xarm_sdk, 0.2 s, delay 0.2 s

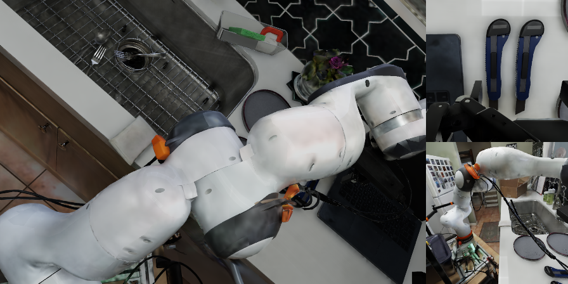R 664 172 126, -10 -10 -99, -72 70 0, 88. Camera 1 0 856, 40 29 -87, 92 -12 38
arm.set_servo_cartesian([663.7, 171.5, 125.8, -179.9, -8.3, -134.3])
arm.set_gripper_position(849)

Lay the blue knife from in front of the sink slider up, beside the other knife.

finish()
